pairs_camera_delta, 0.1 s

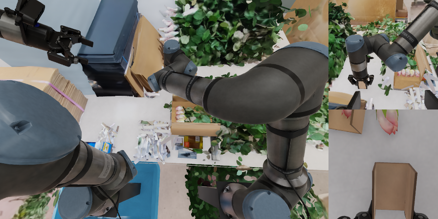R 40 -149 914, 2 45 89, 3 89 -45, 45. L -259 -199 496, 88 19 44, 4 88 -47, 88. Camera 761, -3 -46 -89

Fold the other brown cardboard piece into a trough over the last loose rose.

R: position x=+24 y=-3 z=+0 rotation rx=-0.5 ry=+0.3 rz=-0.2 grip=-6 | L: position x=+0 y=+0 z=+0
